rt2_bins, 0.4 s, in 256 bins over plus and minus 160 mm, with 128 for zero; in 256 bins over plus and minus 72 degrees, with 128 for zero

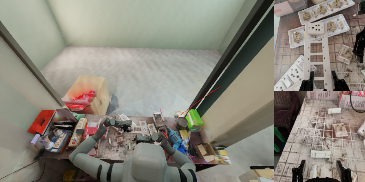R 258 86 52, -10 78 -61, 99 12 -1, 70. L 395 136 94, 12 -64 -76, -99 -3 -13, 39. Camera -79 56 1170, 69 2 -73, 5 -100 2

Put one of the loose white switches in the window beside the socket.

0 126 146 109 127 128 126 0 128 128 128 128 128 128 117
